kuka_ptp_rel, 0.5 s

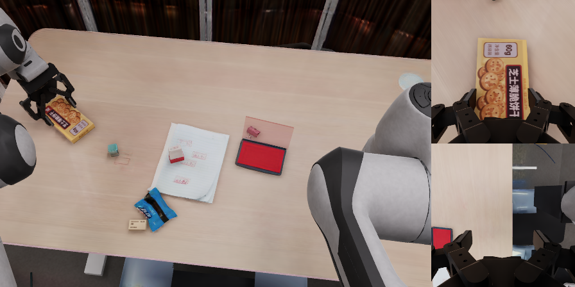R joints 0 -40 -1 -154 0 111 46, 320 -253 294, -5 1 -100, -100 3 5, 85. L joints 25 59 -4 -65 -10 102 106, 639 458 24, -24 -35 -91, -82 57 0, 70. Camera 51 -37 995, 48 5 -87, 10 -99 0

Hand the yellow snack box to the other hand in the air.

L: PTP_REL {A1 0.08, A2 -3.75, A3 0.02, A4 -0.99, A5 -0.09, A6 -2.67, A7 -0.49}
L: GRIP(70.0)
